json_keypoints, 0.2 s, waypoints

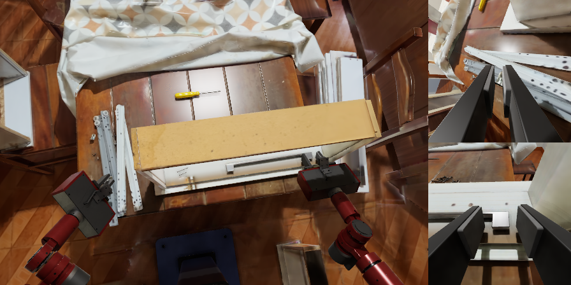R 401 -398 57, 81 2 -59, 3 -100 0, 38. L 415 227 99, 62 -35 -70, -78 -37 -51, 9. Camera 260 8 984, 24 -11 -96, -16 -98 7
{"right": {"points": [304.6, -400.1, 128.3, 400.4, -368.7, 57.2, 401.9, -426.3, 57.1]}, "left": {"points": [340.6, 269.4, 183.4, 403.8, 222.1, 91.9, 426.2, 232.6, 106.4]}}

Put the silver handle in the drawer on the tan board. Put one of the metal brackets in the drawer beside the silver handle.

{"right": {"points": [298.4, -400.1, 133.4, 394.3, -369.2, 62.3, 395.7, -425.8, 62.2]}, "left": {"points": [289.7, 213.8, 185.6, 365.4, 170.4, 102.7, 379.9, 176.2, 115.2]}}
